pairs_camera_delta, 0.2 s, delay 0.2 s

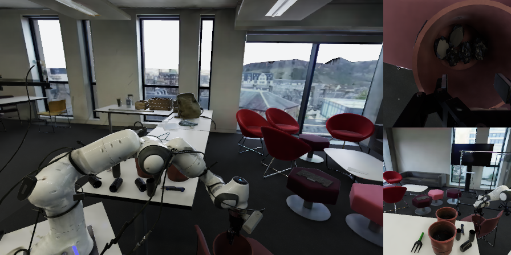R 219 574 964, -2 96 28, -66 20 -72, 64. Camera 735, 3 -96 -28

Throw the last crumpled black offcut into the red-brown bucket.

position x=-72 y=-78 z=+25 rotation rx=+2.4 ry=+2.4 rz=+3.5
